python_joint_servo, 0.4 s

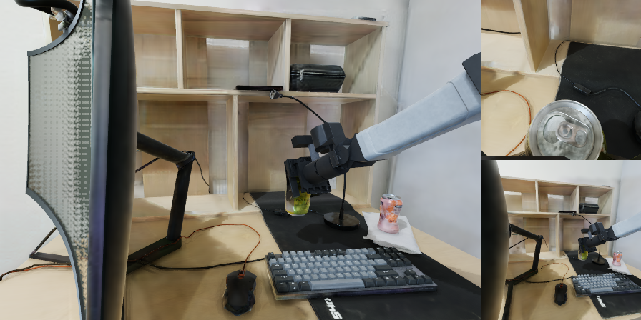R joints 13 115 85 2 2 1, 554 124 156, 87 16 -47, 19 -98 0, 65. Camera -59 396 369, 97 -16 -16, -16 -99 1
arm.servo_j([0.230, 2.001, 1.486, 0.031, 0.038, 0.019])
arm.gripper.move(0.065)

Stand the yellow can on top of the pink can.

arm.servo_j([0.108, 1.862, 1.389, 0.009, 0.031, 0.012])
arm.gripper.move(0.059)
